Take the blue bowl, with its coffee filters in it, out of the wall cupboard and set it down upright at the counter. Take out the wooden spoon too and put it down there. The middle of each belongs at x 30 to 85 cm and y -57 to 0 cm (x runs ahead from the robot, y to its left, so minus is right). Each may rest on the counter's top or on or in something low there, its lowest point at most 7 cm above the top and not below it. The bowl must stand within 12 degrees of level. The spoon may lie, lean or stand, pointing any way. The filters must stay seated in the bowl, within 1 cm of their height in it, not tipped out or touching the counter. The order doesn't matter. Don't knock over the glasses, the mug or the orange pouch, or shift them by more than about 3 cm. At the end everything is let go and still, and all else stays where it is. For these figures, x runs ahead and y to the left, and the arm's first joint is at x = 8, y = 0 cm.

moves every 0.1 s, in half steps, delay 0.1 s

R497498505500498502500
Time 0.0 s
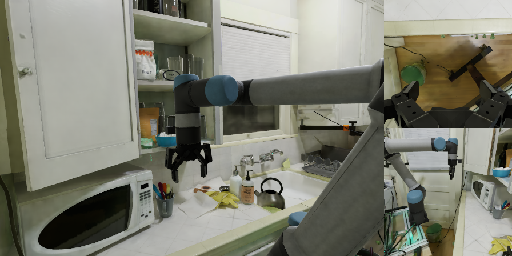C506 R497556401501600498589500545085

R485490521503492506500
R470478543508484509500
R456466568510476513500
R448454589515468516500
R442446607519462519500
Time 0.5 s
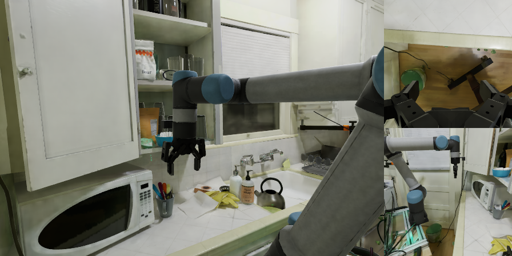C506 R490550412493600504582504557085

R440438621526458520500
R442434631527458518500
R447430638531456515500
R455428637534456513500
R463430634536458508500
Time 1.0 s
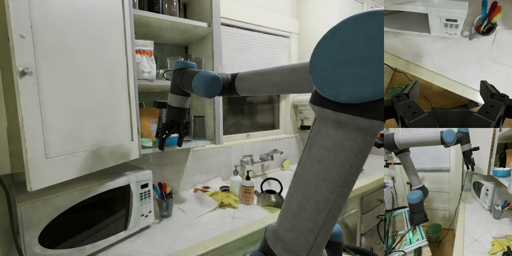C506 R477534442475594521557497582085

R469434624535462506500
R478442613533466503500
R487452593529472501500
R491464572522480498500
R495478545512488500500
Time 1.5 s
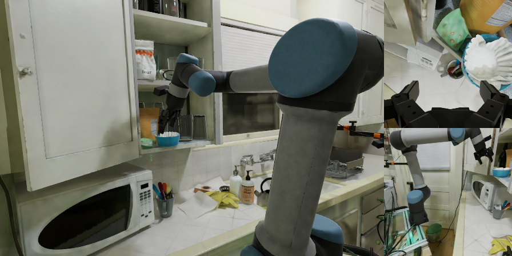C506 R472521466465586536535476590085

R497492521506494499500
R501500504
hold
hold
hold
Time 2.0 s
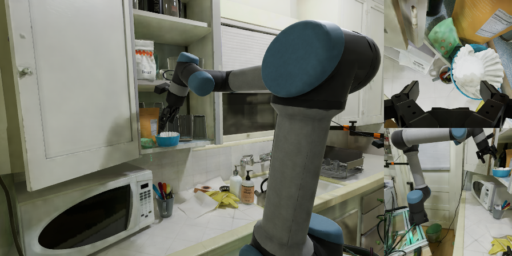C506 R472520468464585538533474591085

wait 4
R493510507498506500460
R486518512498512500460
R480522517500518500460
R486514512502512500474
R486516512500512500489
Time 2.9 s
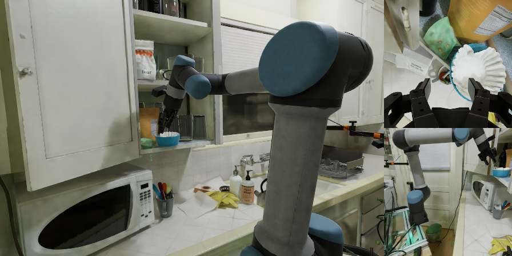C506 R470523471467585541541474588043

R484520513500514500500
R479524518500518500500
R484516513500512500500
R488518512
R490520512
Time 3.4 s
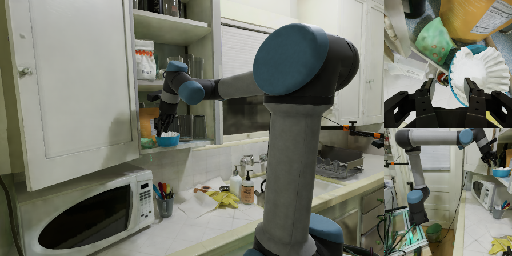C506 R467527473471586543548474584042

R488526516
R488528514
R488528514
R490526512
R492524511
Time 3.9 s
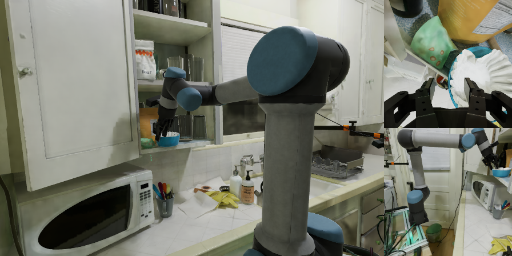C506 R464532477471585543548474584042

R493520507
R493518507
R495516505
R497512505500500500460
R498506502500500500460
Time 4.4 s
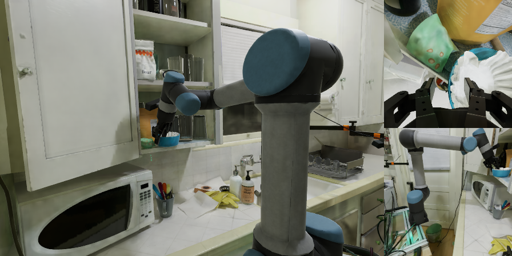C506 R463535478471585543548474584042

R498504500500500500460
R498504500500500500475
R498502500500500500490
R500504500500500500491
R500504500500500500491
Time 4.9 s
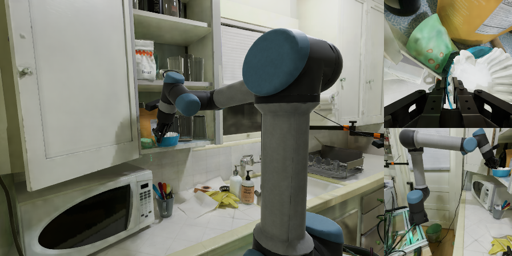C506 R463536478471585543548474584009

R500502500500500500491
hold
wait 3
R503492493
R504482489
R508472485
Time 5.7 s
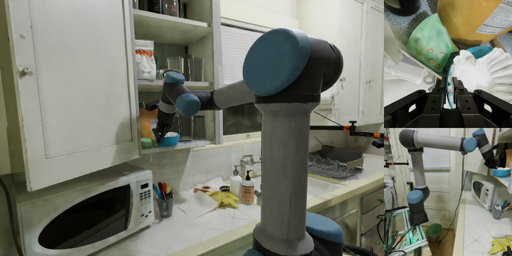C506 R464535477471586543548474584009

R506466487
R508462485
R505468491
R503476495
R500484500
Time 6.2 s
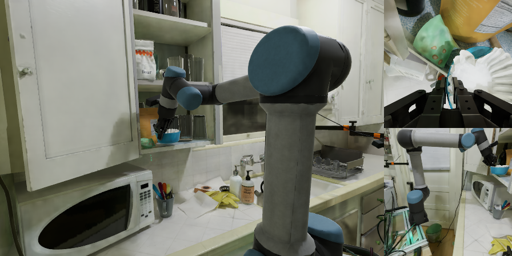C506 R465531475471586542548475584009

R500488500
R500488500
R500490500
R500494500
R500496500
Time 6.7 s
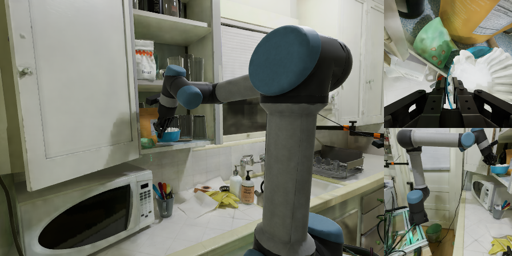C506 R465530475471585543548474584009

hold
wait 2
R512496488
R548488458
R592486418
R620492390
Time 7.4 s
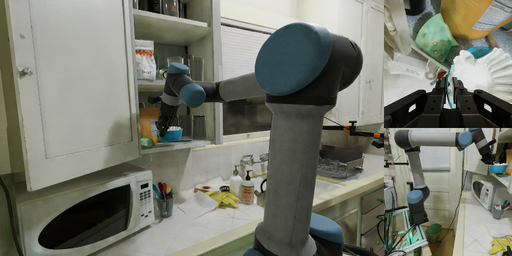C506 R473527468471585544548474584009

R622506379
R602516390
R567520424
R529516465
R507510491
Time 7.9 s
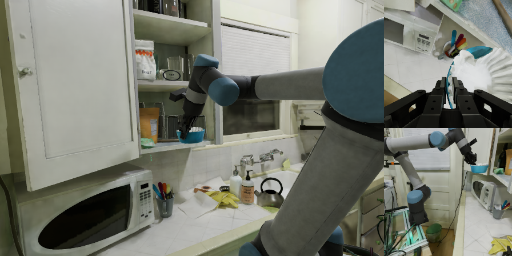C506 R492528448471585544548473583009

R500508498
R500508498
R500508500
R500508500
R500506500
R500504500
hold
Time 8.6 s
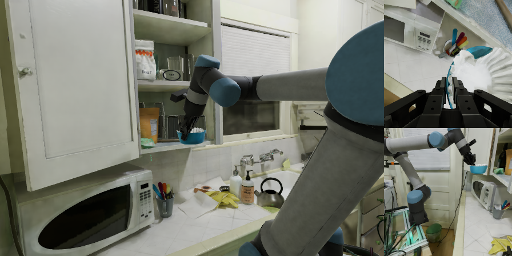C506 R493529448471585543548474584009

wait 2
R496508503
R488524512
R472546525
R457572535
R446596539
R439618536
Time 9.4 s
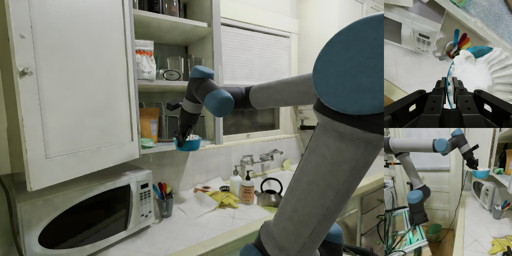C506 R487539452471585543548474584009

R434636531498500498491
R432652519
R434662507
R442666489
R450666476
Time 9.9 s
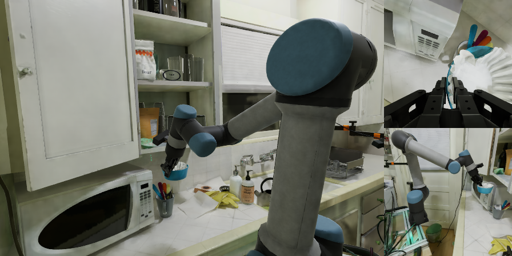C506 R471576457471586542548475584009

R461662460
R472650450
R483636444
R491618445
R497600446502502502491
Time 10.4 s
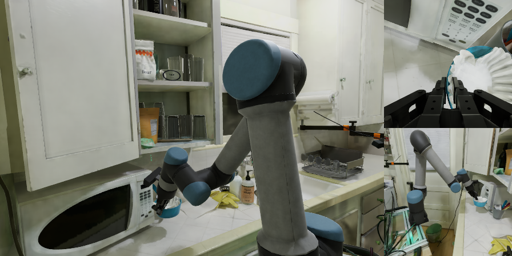C506 R465609446471586542548475584009

R502578451
R504556463
R504534477
R501514492
R500504498
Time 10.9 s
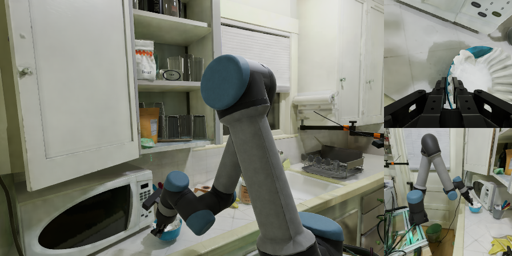C506 R465622438471585543549475584009

hold
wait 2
R500510500
R500520500
R500524500
R500518500
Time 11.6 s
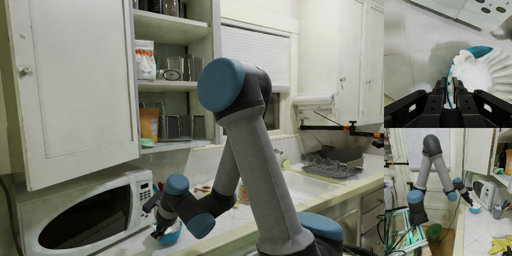C506 R465624438471585543549474583009

R500508500500500500540
R500504500500500500540
R500500500500500500540
R500500500500500500530
R500500500500500500518
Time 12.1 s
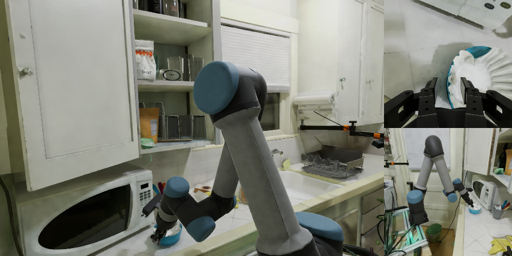C506 R465626438471585543549474583045

R500498500500500500506
hold
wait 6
R503490495
R507480491
R510472486
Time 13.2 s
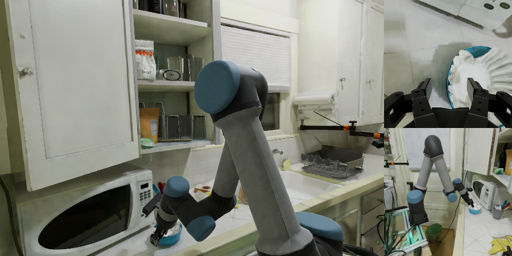C506 R466624437471585543549474583051

R510472486
R510472484
R510474486
R510474484
R510474486
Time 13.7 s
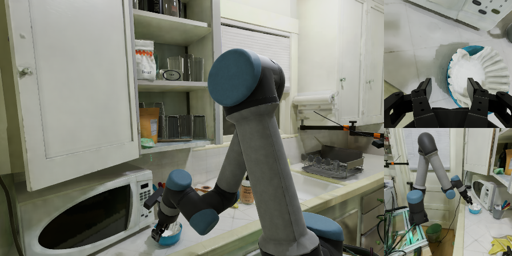C506 R468617434471585543549474583051

R510472484
R510474484
R512474484
R510476486
R507484491
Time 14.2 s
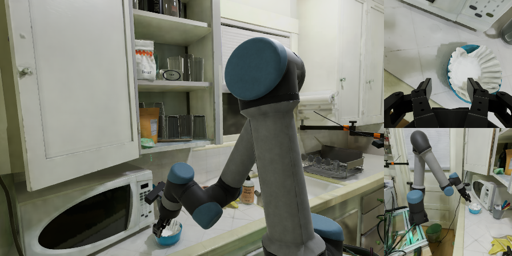C506 R470612431471585543549474583051

R503494495
hold
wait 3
R499496506
R495480529498500500500
R491454560496500503500
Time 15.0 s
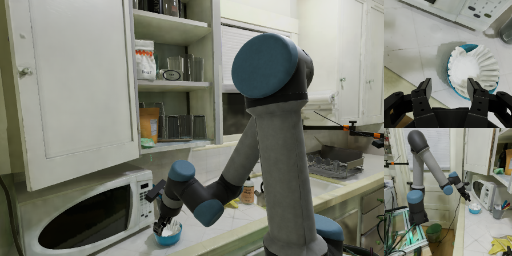C506 R470610432471586543549475584051

R491424593495500507500
R498396616493500509500
R511368632494500511500
R528342637496500513500
R548322632499500516500
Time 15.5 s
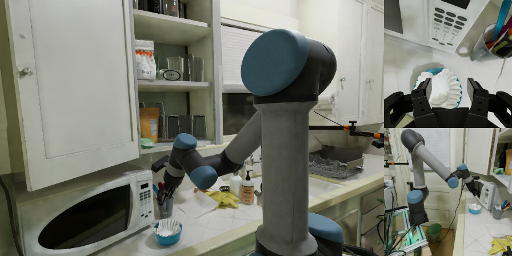C506 R472586457466586538550482585051

R564310619501500516500
R577304601503500516500
R583310578505500515500
R582324554505500515500
R570350533506500513500
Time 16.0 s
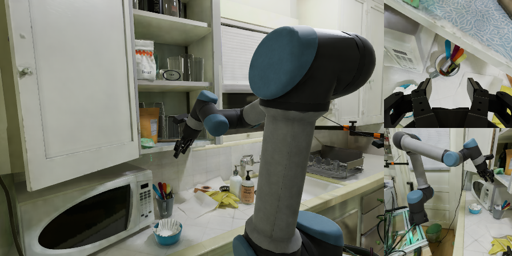C506 R489544478455580539552488584051

R553382518506500509500
R534424509505500505500
R515464504
R505488503
R500494502
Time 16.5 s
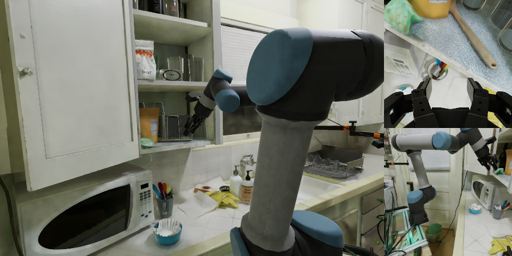C506 R496529480452578541553488584051

R500494502
R498494502
R498496502
hold
hold
hold
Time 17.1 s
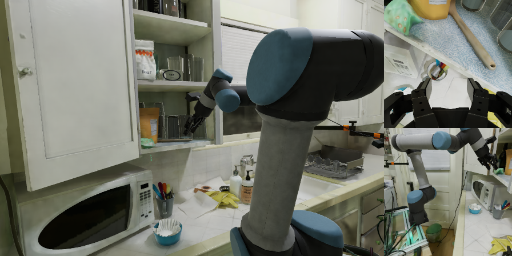C506 R496528481452577541553488584051

R495500517500494500500
R479500558498480498500
R463506607496462499500
R455518639496452501500
R461526636498452502500
R473524597501466504500
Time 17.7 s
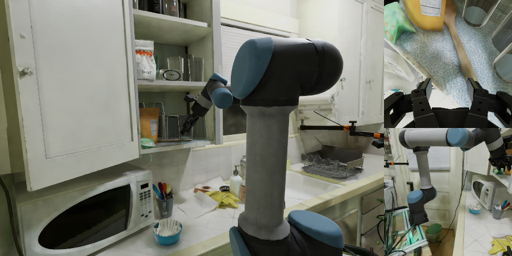C506 R490529500444578528532489594051

R487516547500484502500
R498508512
hold
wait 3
R494510503498500500494
R491516506498500500494
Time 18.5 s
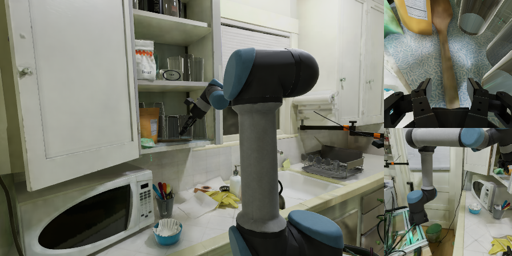C506 R487532509440577522521490597050

R487520506500500500495
R489518506
R488518504
R490518504
R490518504
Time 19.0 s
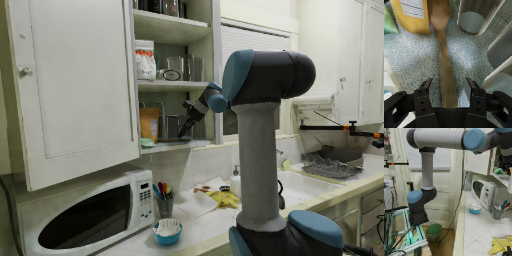C506 R484535510440577522521489597045

R492518503
R492516501
R494514499
R496514499
R498516498
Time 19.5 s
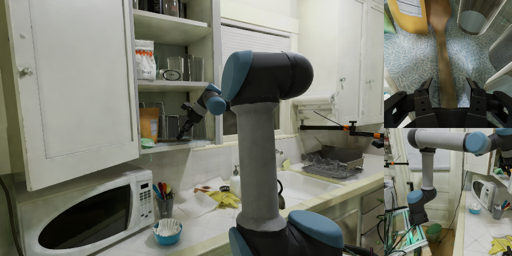C506 R483537511440577522521489597045

R500516498
R500512498
R500508498498500498460
R500508498498500498460
R500506498498500500460
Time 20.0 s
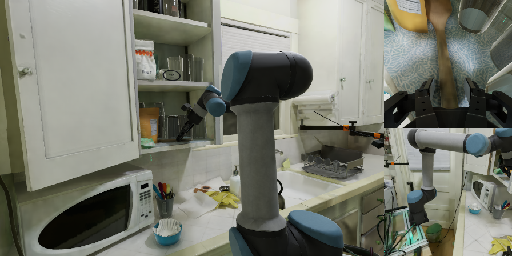C506 R483538511440577522521489597036

R498504498500500500472
R498504498500500500477
R500504498500500500477
R500502500498500500477
R502504498
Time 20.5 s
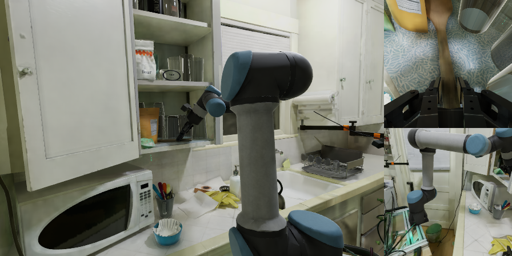C506 R483539511440577522521489597023

hold
hold
hold
R500492500
R500478500
R500480500
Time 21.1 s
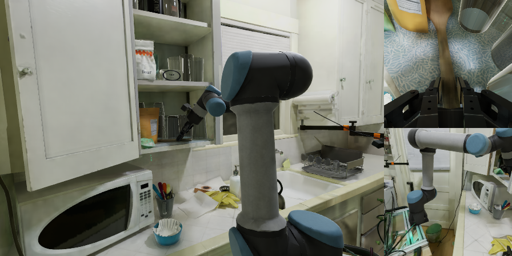C506 R483537511440577521521490597023

R500488500
R500494500
R500494500
R500492500
R500492500
R500494500
R500496500
R500496500
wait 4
R510492498502502500490
R541476489502510498490
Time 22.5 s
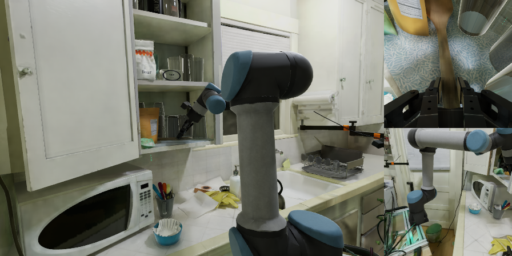C506 R483536511440577521522490597023

R583456473503520493490
R624440452502530489490
R651432431504536487490
R670430408504544487490
R676438385504548485490
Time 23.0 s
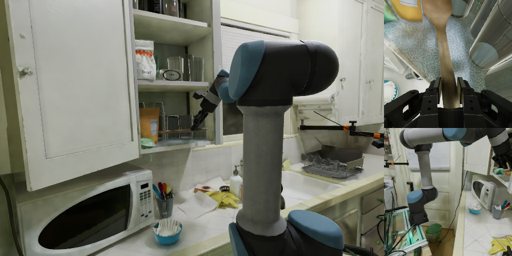C506 R511521499453580537542484589023

R670450363503552483490
R658468349503554483490
R639486342501556484490
R617504346502554486490
R594518353502550486490
